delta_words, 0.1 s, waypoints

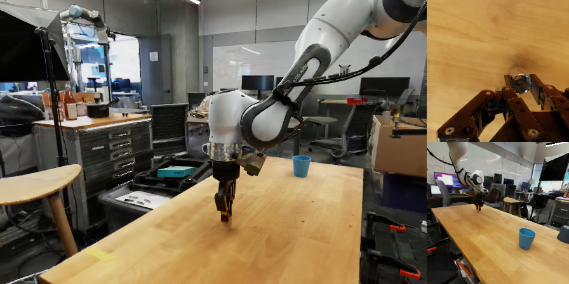R 37 360 696, 2 100 1, -31 2 -95, 28. Camera 400, 0 21 98, 100 0 0

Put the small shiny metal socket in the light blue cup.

R right 72 up 66 away 96 tipnear 1 ccw 1 tipleft 1 close 27
